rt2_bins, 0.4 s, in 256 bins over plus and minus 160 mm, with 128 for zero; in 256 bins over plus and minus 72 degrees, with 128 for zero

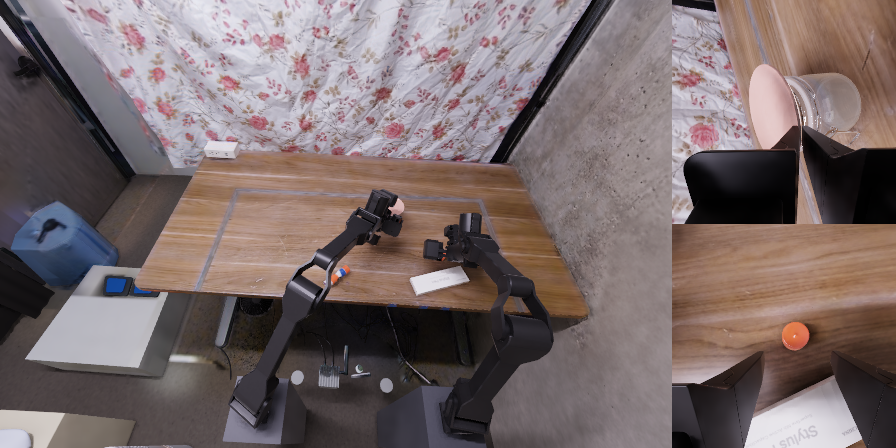R 452 -303 64, 48 -5 -87, -11 -99 0, 49. L 584 -95 104, 72 -42 -55, -48 28 -83, 1. Camera -61 68 856, 62 1 -79, 4 -100 3

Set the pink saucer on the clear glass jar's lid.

0 137 127 113 128 129 128 106 129 129 128 128 129 127 208
